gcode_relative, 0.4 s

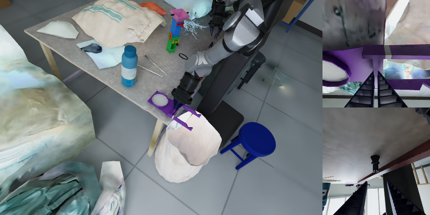R 237 -194 85, -42 56 -72, -81 -59 2, 43. L -10 580 41, -4 26 -96, -99 -17 0, 8. Camera -246 1158 868, 29 -51 -81, -72 -67 17

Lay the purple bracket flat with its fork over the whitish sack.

T1 G91 G1 X0.0 Y0.0 Z0.0 A0.0 B0.0 C0.0 S42.3
T2 G91 G1 X1.1 Y-0.4 Z-19.0 A0.0 B0.0 C0.0 S0.0
